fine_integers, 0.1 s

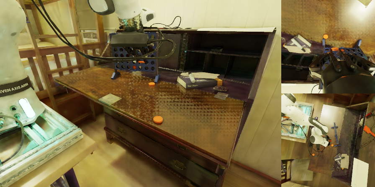R 453 -234 131, 51 14 -85, -33 94 -4, 30. Camera -79 -630 269, 72 54 -43, 60 -80 -1
45321,-23447,13144,-4507,25466,686,3015

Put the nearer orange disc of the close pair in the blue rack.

45643,-23375,18416,-4184,26621,502,13
